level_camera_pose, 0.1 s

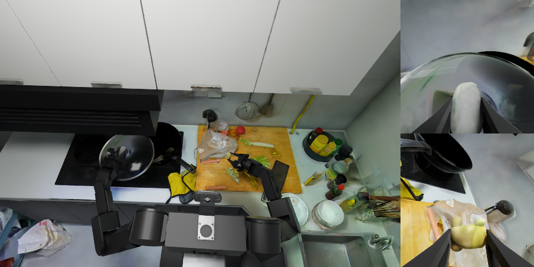R 193 1160 651, -75 27 60, 33 -64 70, 38. L -415 1114 650, 21 26 94, 98 -1 -22, 32. Camera 1368, 1 82 57, 100 -2 0
R548790413425527560533436570038 L396779413521526594598499478032

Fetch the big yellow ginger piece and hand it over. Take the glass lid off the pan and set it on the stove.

R536785409413516546518424562000 L381780401504528596600498496000
